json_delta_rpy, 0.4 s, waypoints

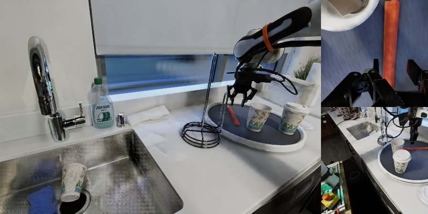R 677 -112 92, -1 1 -100, 56 83 0, 44. Camera 146 547 392, 84 -36 -41, -37 -93 5

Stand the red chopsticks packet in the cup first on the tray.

{"arm": {"position": {"x": 4.0, "y": 1.9, "z": -68.0}, "rotation": {"roll": -0.4, "pitch": 0.0, "yaw": 0.5}}}
